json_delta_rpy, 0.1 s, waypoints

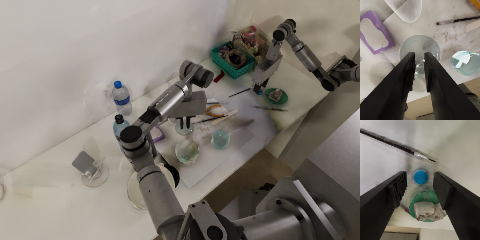R 418 -359 38, 1 0 -100, 11 -99 0, 45. L 440 88 108, 0 0 -100, -51 -86 0, 15. Camera -4 467 952, 45 -36 -81, -63 -78 0

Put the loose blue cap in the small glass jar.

{"right": {"position": {"x": -1.3, "y": -1.6, "z": -20.0}, "rotation": {"roll": -0.1, "pitch": 0.1, "yaw": 0.6}, "grip": 0.28}, "left": {"position": {"x": 2.2, "y": 0.9, "z": 0.1}, "rotation": {"roll": -0.2, "pitch": 0.2, "yaw": 0.4}, "grip": 0.00}}
